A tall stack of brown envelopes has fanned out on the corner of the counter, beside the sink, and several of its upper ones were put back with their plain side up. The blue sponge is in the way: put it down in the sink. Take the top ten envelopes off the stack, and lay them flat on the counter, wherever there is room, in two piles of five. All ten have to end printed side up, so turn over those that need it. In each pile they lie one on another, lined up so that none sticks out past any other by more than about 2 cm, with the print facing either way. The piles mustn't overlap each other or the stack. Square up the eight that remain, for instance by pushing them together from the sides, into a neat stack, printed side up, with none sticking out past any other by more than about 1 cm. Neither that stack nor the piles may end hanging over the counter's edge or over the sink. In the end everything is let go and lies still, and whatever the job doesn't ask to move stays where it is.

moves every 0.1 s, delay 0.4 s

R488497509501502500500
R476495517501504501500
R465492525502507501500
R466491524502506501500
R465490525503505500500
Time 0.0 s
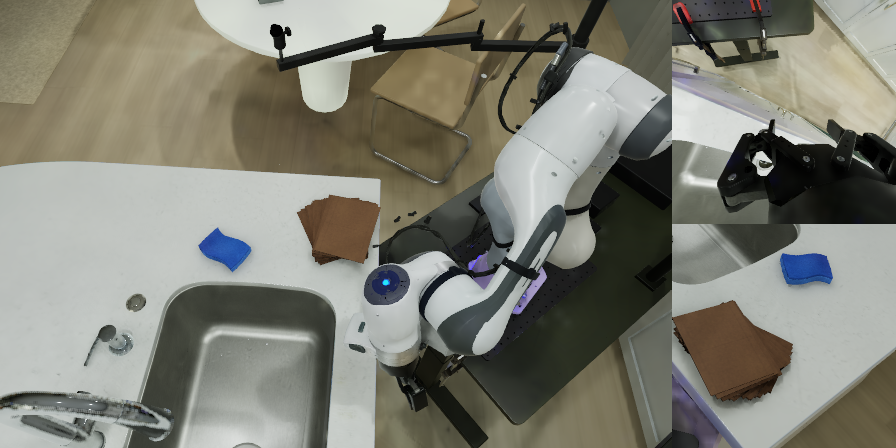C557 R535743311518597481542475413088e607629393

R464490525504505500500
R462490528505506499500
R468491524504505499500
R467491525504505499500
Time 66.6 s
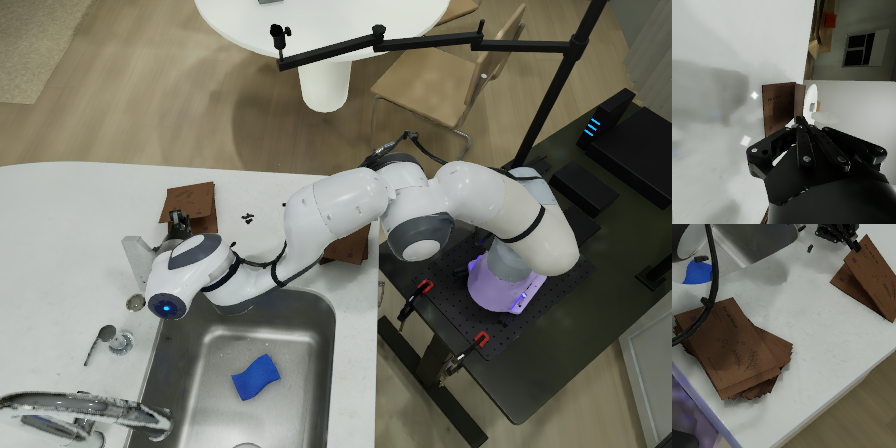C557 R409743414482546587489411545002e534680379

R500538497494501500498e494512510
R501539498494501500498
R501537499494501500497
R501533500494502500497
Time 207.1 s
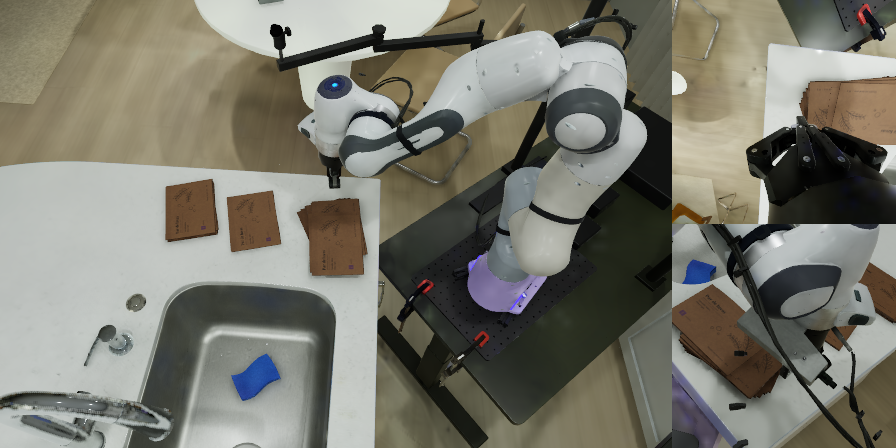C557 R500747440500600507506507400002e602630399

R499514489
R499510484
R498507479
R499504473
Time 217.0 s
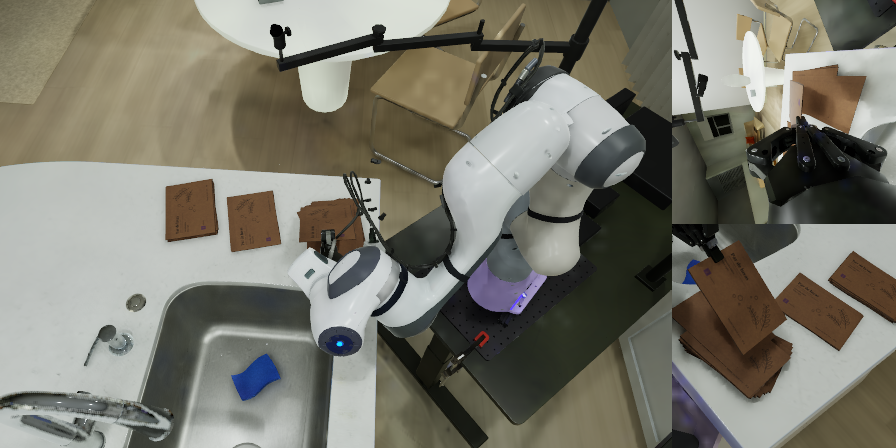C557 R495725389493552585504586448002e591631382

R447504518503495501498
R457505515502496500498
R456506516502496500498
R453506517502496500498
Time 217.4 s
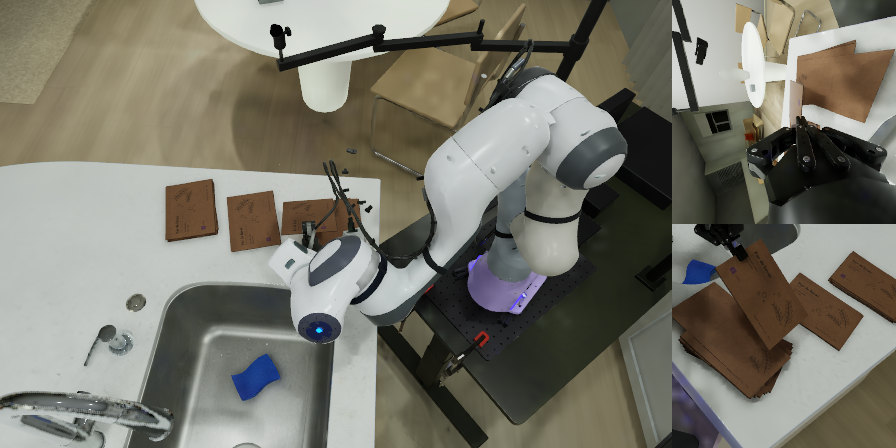C557 R485725394490552585506585448002e586633383

R448505519503495501498
R457506515503496500498
R456507516503497500498
R453507516503496500498
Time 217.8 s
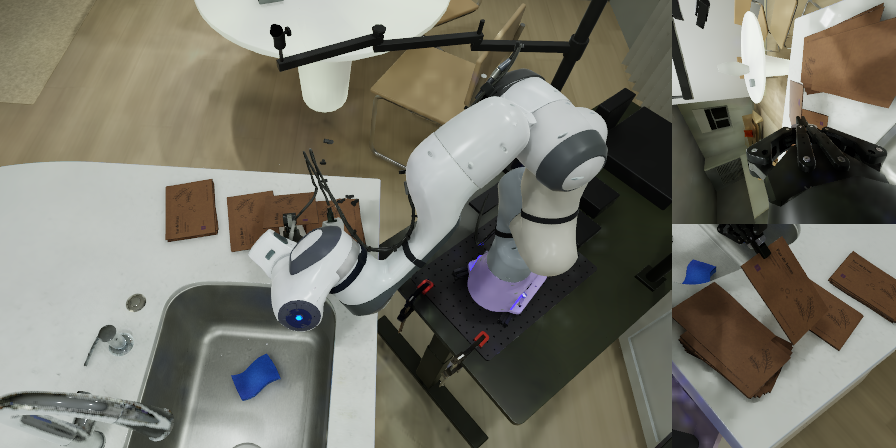C557 R475725398488552584507585448002e581634383

R450506517503496500498
R451506517502497500498
R454507517502498500498
R463513512503498500498
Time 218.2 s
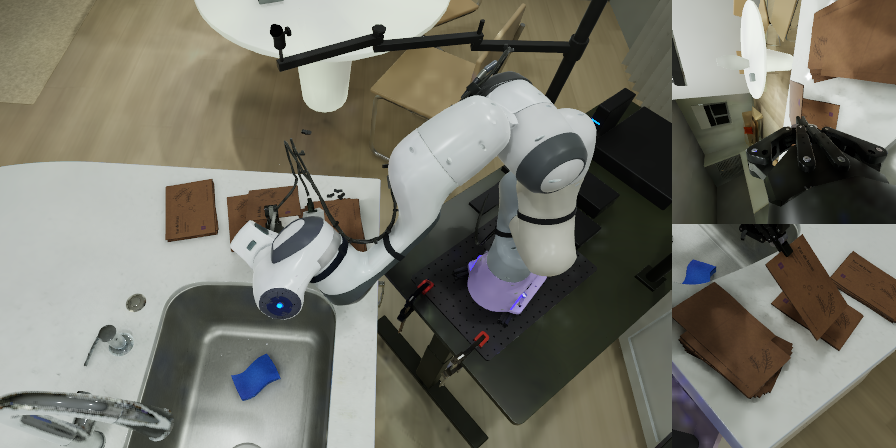C557 R464725403485552584508585449002e575636384

R471520508503498500498
R480527504503498500498
R485530501503498500498
R488530501503498501498
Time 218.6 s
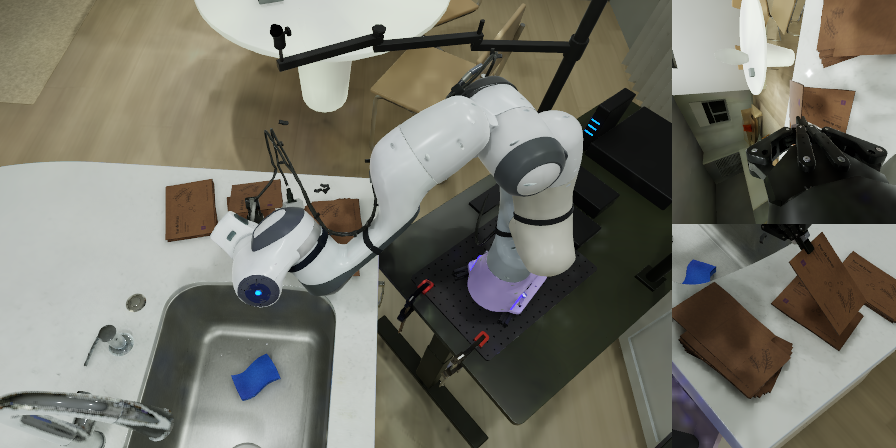C557 R454724408484552584509585448002e569639385

R489530501503499502498
R490530501503499503498
R491532501503499503498
R493535497504499503498
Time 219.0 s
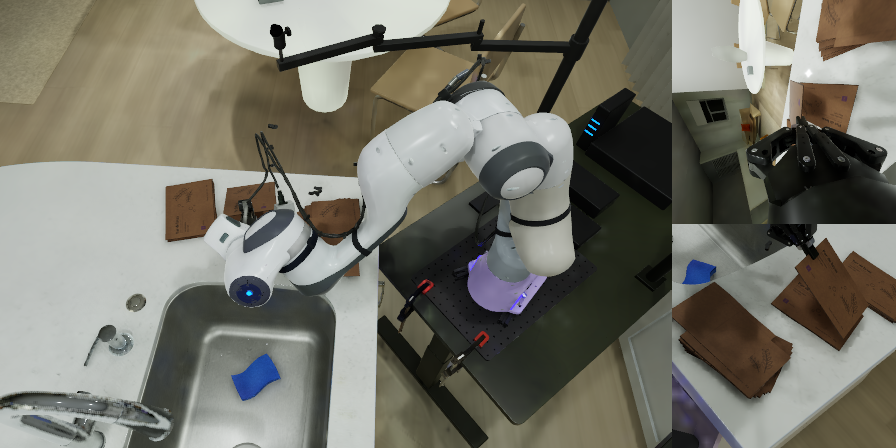C557 R451730409484553583511585448002e565642385

R496537494504499502498
R497530494504499502498
R498530493503499502498
R500532494503499501498
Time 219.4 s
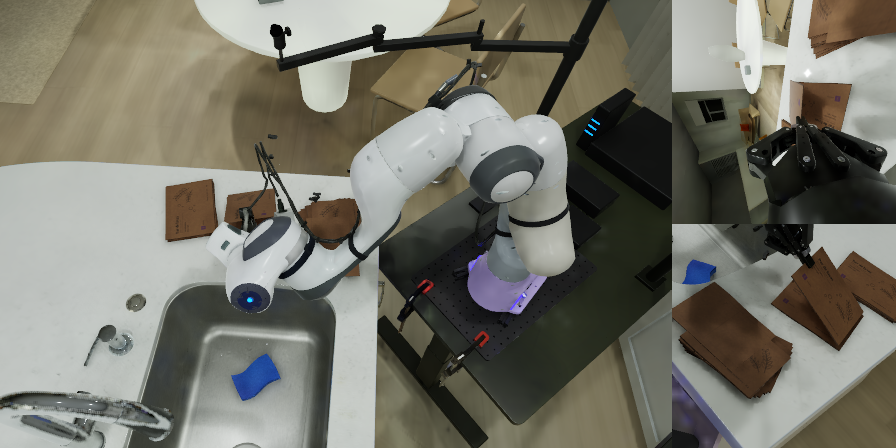C557 R450737409484553583511585448002e562644385

R501534493
R501536494
R501533495
R501530497
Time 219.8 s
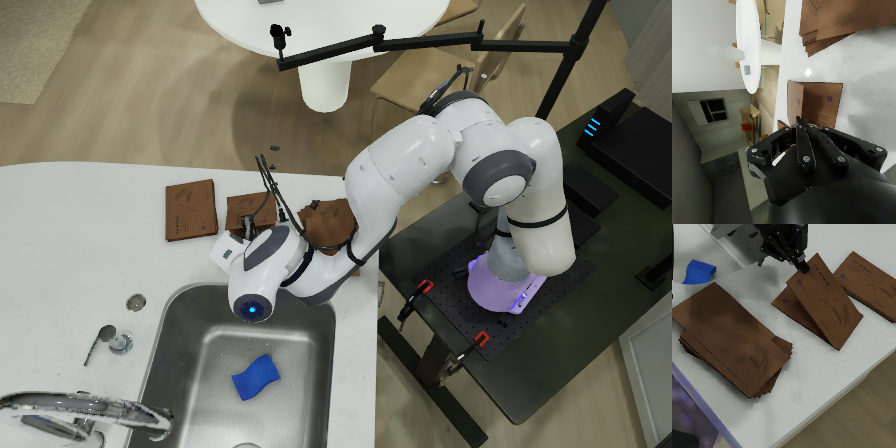C557 R450742408484552584510586449002e559646384

R501529498
R502529499
R502529499
R502530499
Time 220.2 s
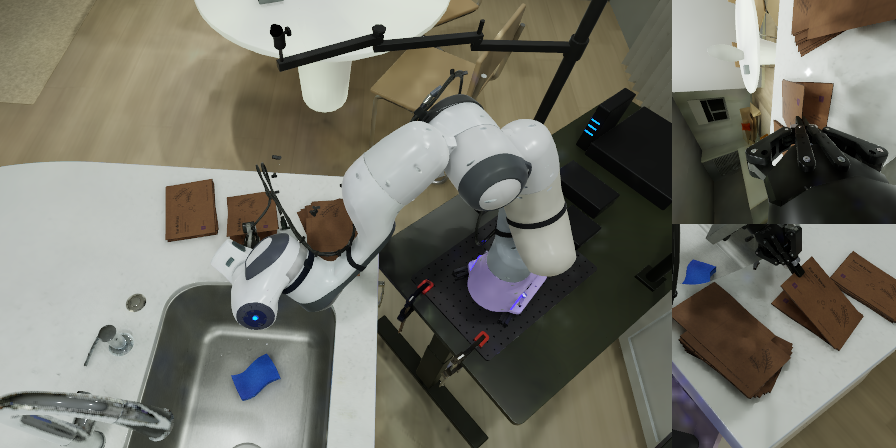C557 R450746406483551584510586450004e558647384

R502528499
R501525500
R501523501
R501521501
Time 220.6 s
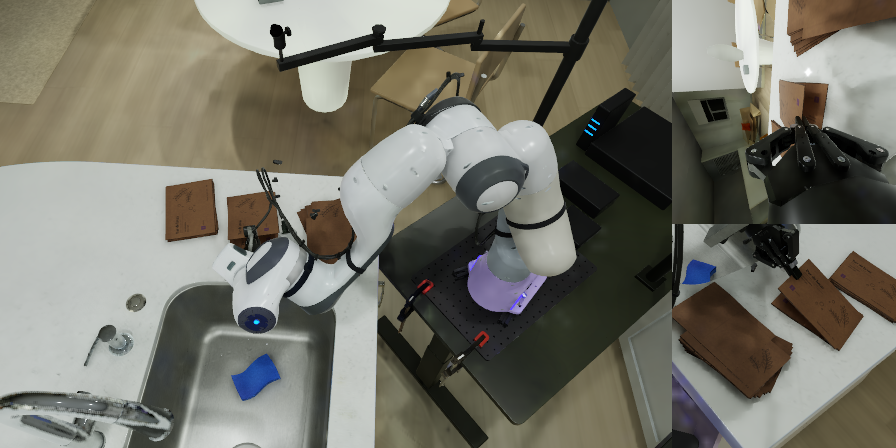C557 R451748405483551584510586450005e557648383

R501520501
R501520501
R500519501
R500514502
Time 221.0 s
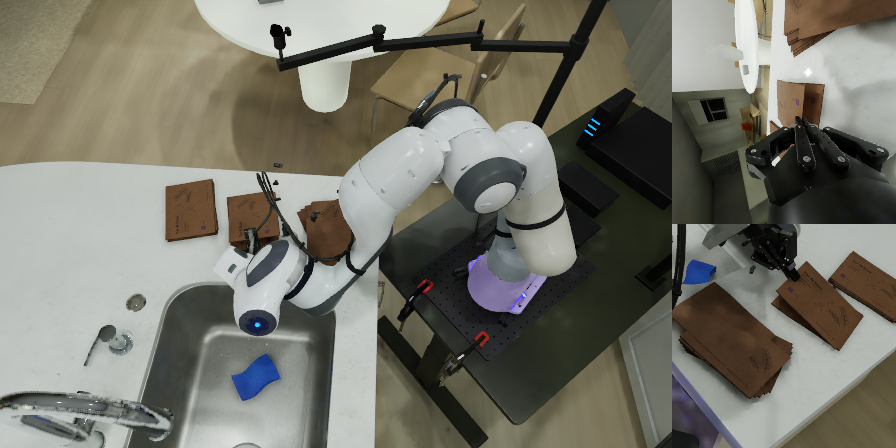C557 R451750405483551584510586450005e556649383

R499508502
R498501502
R498497501
R498495500
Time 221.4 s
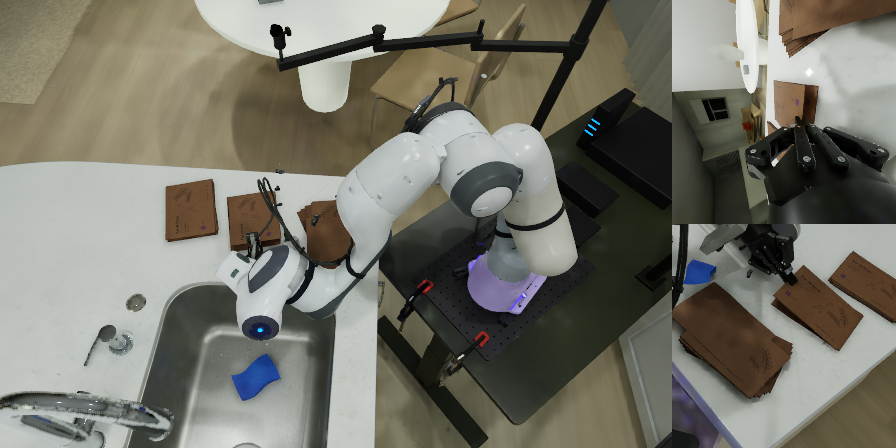C557 R452754405483550585510587451006e555650382

R499495499
R499495498
R499495498
R499495499
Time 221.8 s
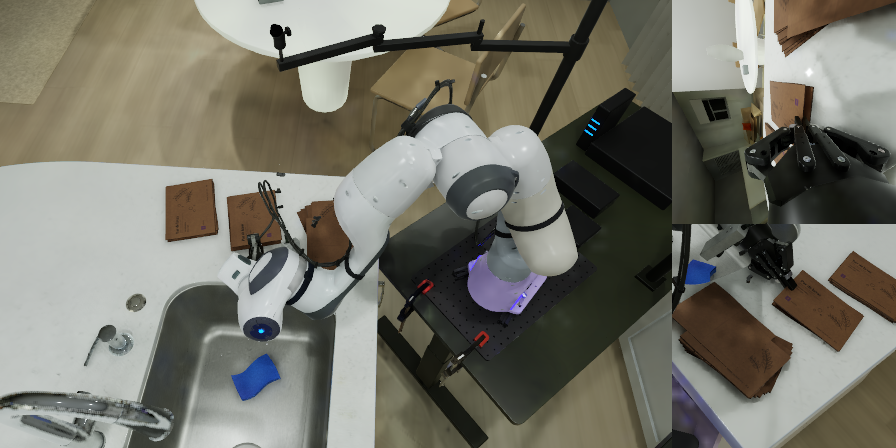C557 R452756405483550585510587451007e553651382

R499495499
R499496499
R500496499
R500497499
R501498499
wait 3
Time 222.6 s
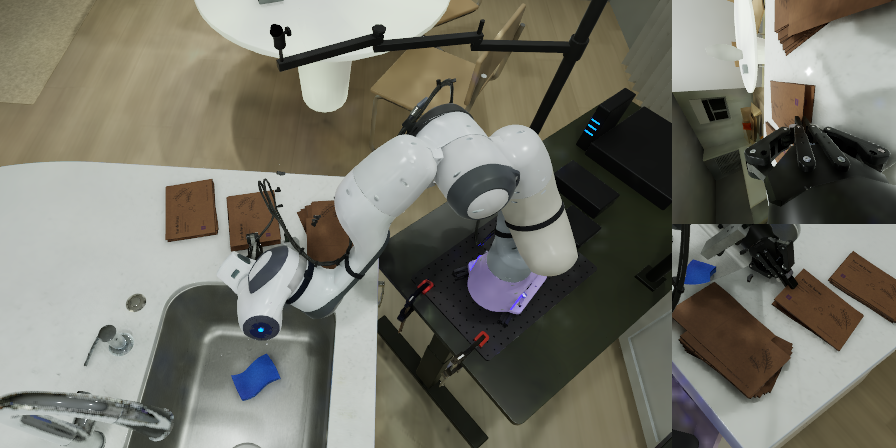C557 R451755405482550585509587451007e554651382

R501499499500500500514
R501499499500500500509
R502500496500500500509
R502500495
R504496488
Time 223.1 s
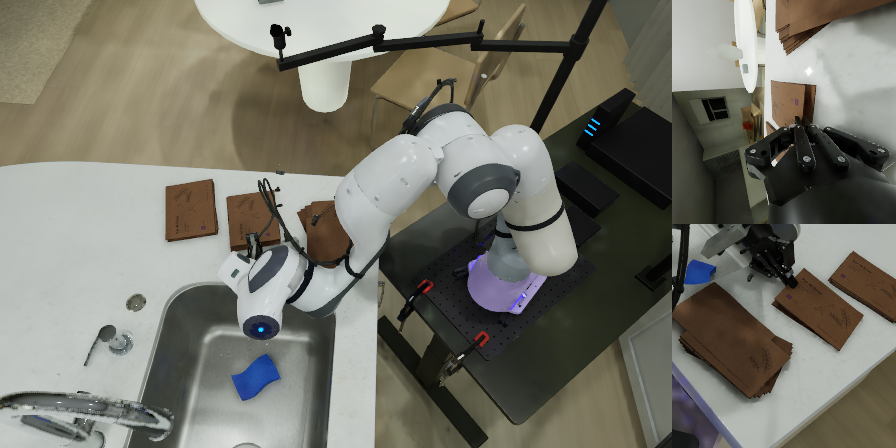C557 R451755405482550585510587451007e554651382

R506492481
R508477475
R510461472
R523463474501504500510
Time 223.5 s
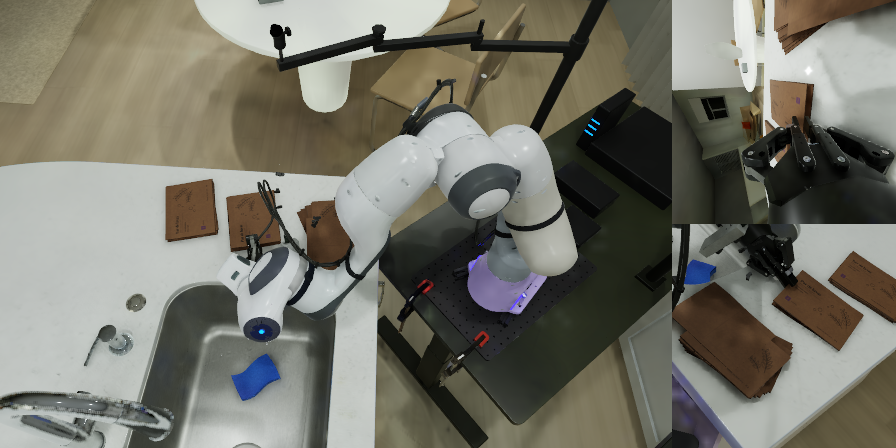C557 R451755404482550584510586451016e554651382

R535470477501506499510
R543482482501506499507
R549491484502506499506
R553494485502507499506
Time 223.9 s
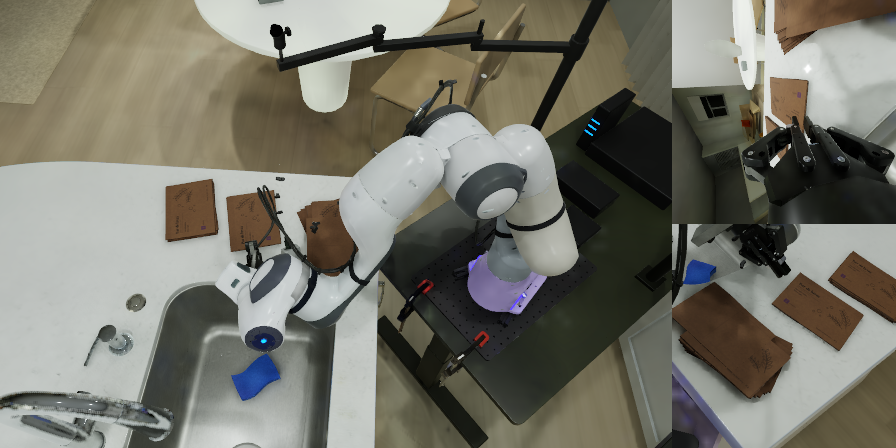C557 R452750396480551584510586450017e556649380

R552495487502507500506
R553495486502507501500
R553496485502508501500
R551497486502508501500
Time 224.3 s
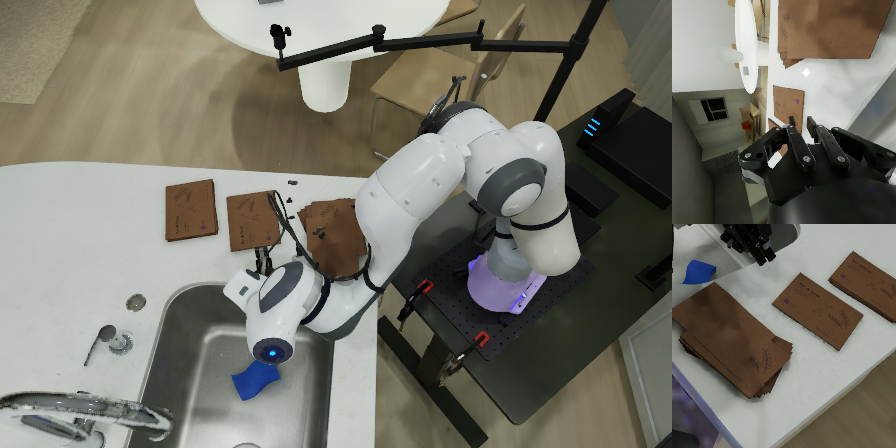C557 R461745389483551584510586450029e562645378

R551500486502508501500
R550502486501507501500
R548503488501507502500
R537500492502506502500
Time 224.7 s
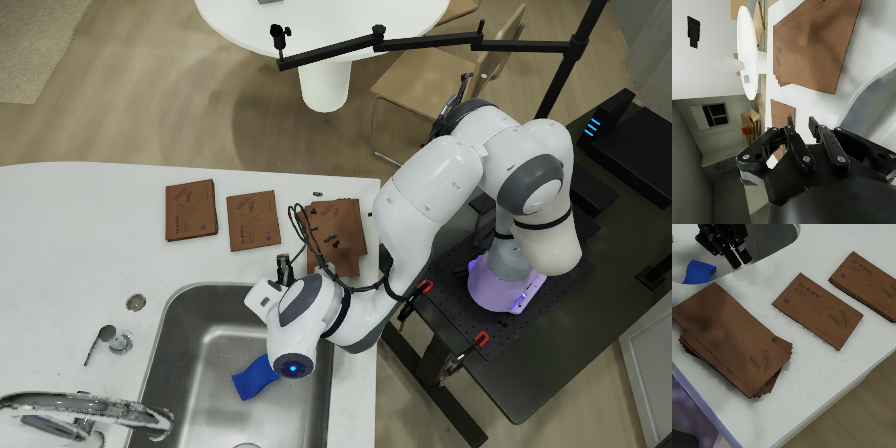C557 R473745384488551585509586449033e567642377

R532499494502505502500
R528499495502505502500
R527499496502505501500
R525499496502505501500
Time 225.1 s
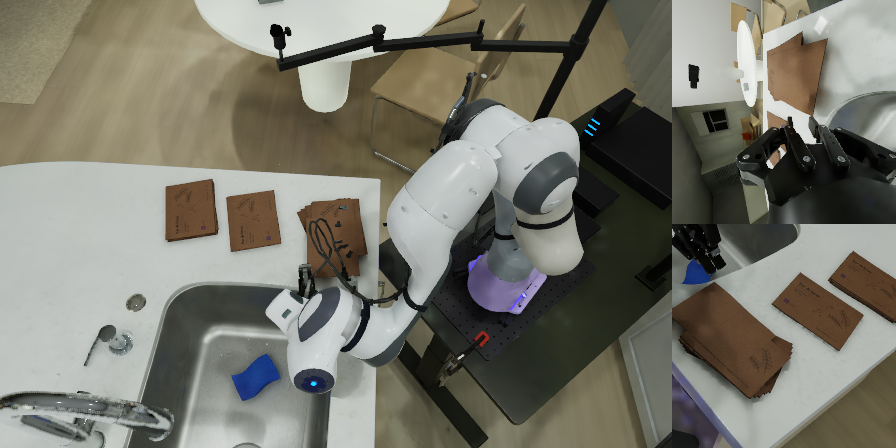C557 R485747378491552585507586449033e570641376

R522498497502505501500
R520497497502505502500
R518497498502505502500
R518496498502504502500
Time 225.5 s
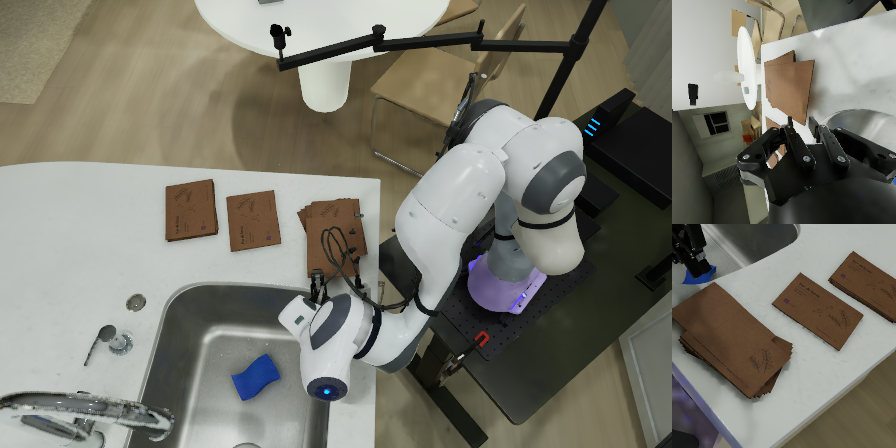C557 R492749376493551586506586449033e572640375

R518496498501504502500
R517496499501504501500
R514495500502504501500
R511494501502503502500
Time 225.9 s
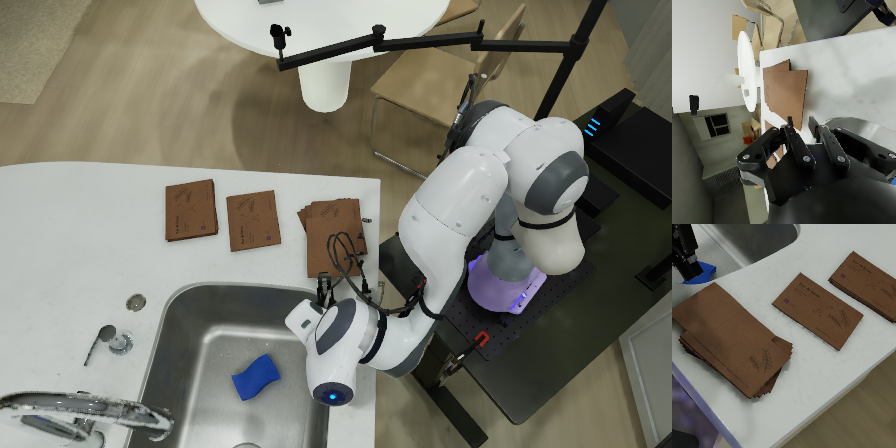C557 R495750375494551586505586449033e572640374

R509494501502503502500
R509494501502503502500
R508494501502503502500
R507495501501503501500
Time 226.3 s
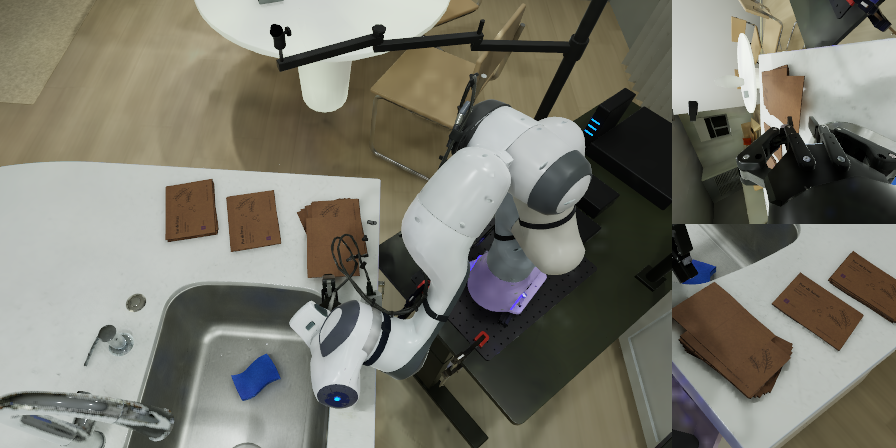C557 R497750374495551586505586449033e573639374

R505497501
R502498501
hold
hold
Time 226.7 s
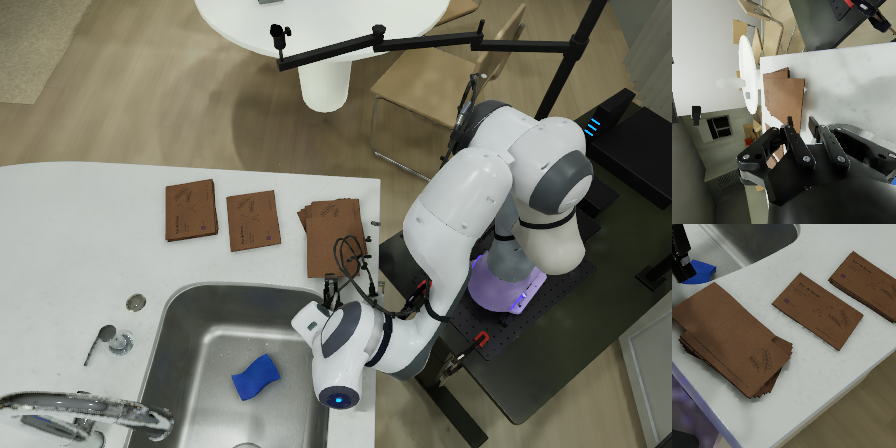C557 R499749374496550586503586450033e573639374

hold
hold
hold
hold
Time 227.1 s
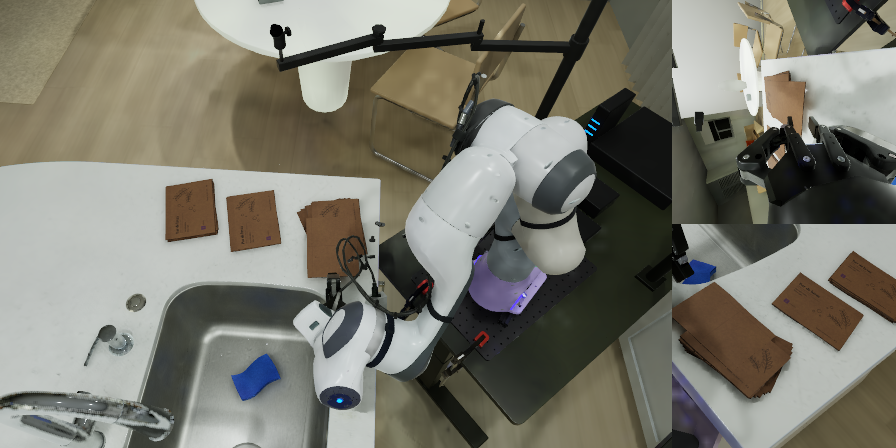C557 R500748374497550586502587450033e574639374

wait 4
R501512506
R503523513
R503525518
R501524520
R497516519
R493510518
